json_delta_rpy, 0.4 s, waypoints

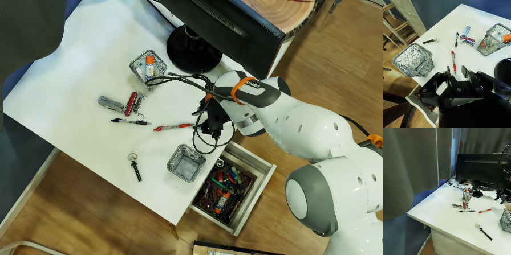R 472 347 103, -16 65 -74, 97 23 0, 41. Camera 136 305 1376, 24 4 -97, 15 -99 -1

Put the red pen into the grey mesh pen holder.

{"arm": {"position": {"x": 10.3, "y": 11.2, "z": -22.3}, "rotation": {"roll": -2.3, "pitch": -0.8, "yaw": 3.3}}}
